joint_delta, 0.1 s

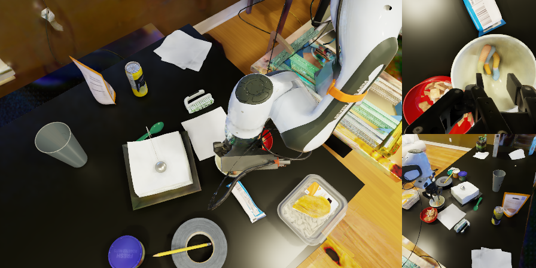R joints 18 17 -22 -144 18 159 109, 456 -57 87, -1 1 -100, 78 -63 -1, 34. Camera 733 93 825, -31 -33 -89, -74 67 0

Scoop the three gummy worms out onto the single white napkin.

R471550543508550544476501
